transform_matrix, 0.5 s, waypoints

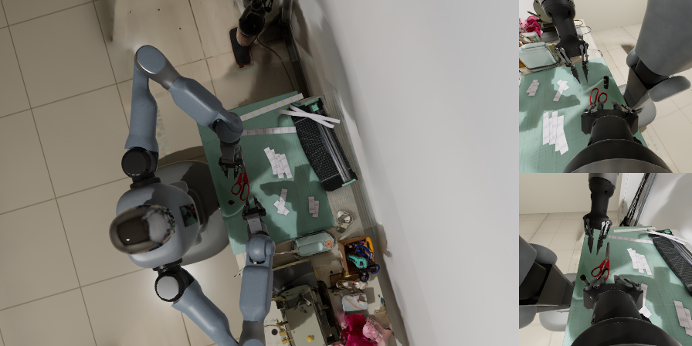R 316 -11 97, 2 59 -81, 100 -4 0, 22. L 262 91 92, -20 -54 -82, -94 34 0, 25. Camera 394 23 1987, -1 3 -100, 96 -28 -2
right matrix: 0.031 0.999 0.020 0.316 0.806 -0.037 0.590 -0.011 0.591 -0.002 -0.807 0.097; gripper: 0.022
left matrix: -0.279 -0.940 -0.197 0.262 -0.772 0.342 -0.535 0.091 0.571 0.003 -0.821 0.092; gripper: 0.025

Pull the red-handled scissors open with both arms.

right matrix: 0.011 1.000 0.014 0.315 0.817 -0.017 0.577 0.031 0.577 0.005 -0.817 0.039
left matrix: -0.279 -0.939 -0.199 0.246 -0.772 0.343 -0.535 0.051 0.571 0.004 -0.821 0.039; gripper: 0.024
